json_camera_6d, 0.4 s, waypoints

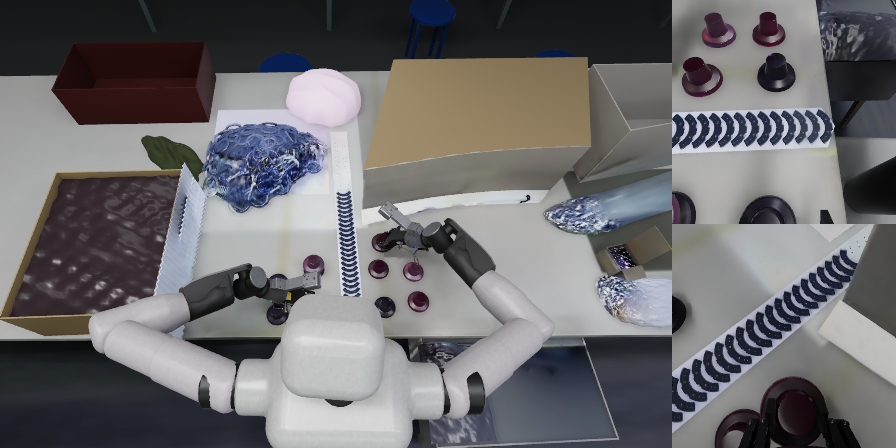R 163 49 1302, -48 6 88, 64 -67 39, 38. L -77 253 1203, 58 38 72, 5 87 -49, 70. Camera 1252, 2 -49 -87
{"right": {"position": [0.163, 0.049, 1.302], "rotation": [-0.606, -0.744, -0.281, 0.636, -0.665, 0.392], "gripper": 0.038}, "left": {"position": [-0.077, 0.253, 1.203], "rotation": [0.812, -0.322, -0.487, 0.048, 0.868, -0.493], "gripper": 0.070}}

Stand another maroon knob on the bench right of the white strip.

{"right": {"position": [0.161, 0.033, 1.331], "rotation": [-0.573, -0.773, -0.271, 0.678, -0.633, 0.372], "gripper": 0.022}, "left": {"position": [-0.009, 0.252, 1.204], "rotation": [0.807, -0.346, -0.479, 0.082, 0.868, -0.490], "gripper": 0.070}}
